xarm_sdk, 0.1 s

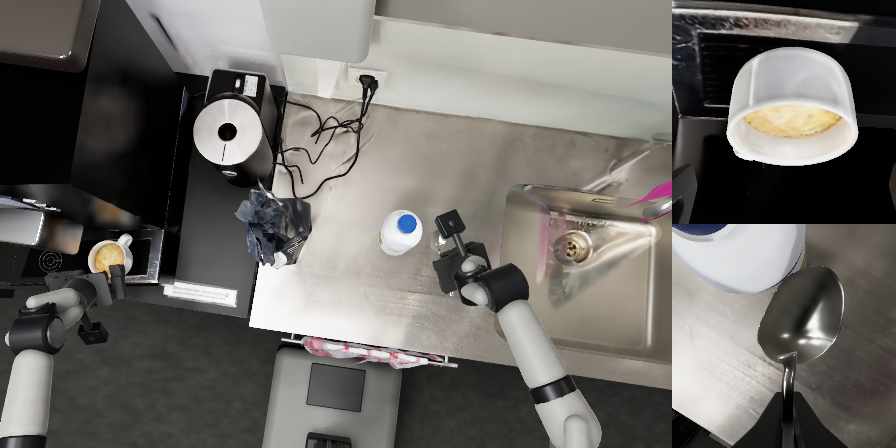R 481 -161 405, 22 24 -95, 51 -85 -10, 5. L 356 520 400, 45 12 -88, -27 96 -1, 90. Camera 350 40 1465, 16 2 -99, 15 -99 0
right.set_servo_cartesian([480.9, -161.1, 404.8, -174.1, -17.8, 29.1])
right.set_gripper_position(44)
left.set_servo_cartesian([356.4, 520.1, 400.1, -179.6, 28.0, -164.1])
left.set_gripper_position(846)

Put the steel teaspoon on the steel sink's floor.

right.set_servo_cartesian([482.0, -270.8, 387.1, -175.3, -15.7, 19.7])
right.set_gripper_position(0)
left.set_servo_cartesian([356.5, 520.1, 400.1, -179.6, 28.0, -164.1])
left.set_gripper_position(849)
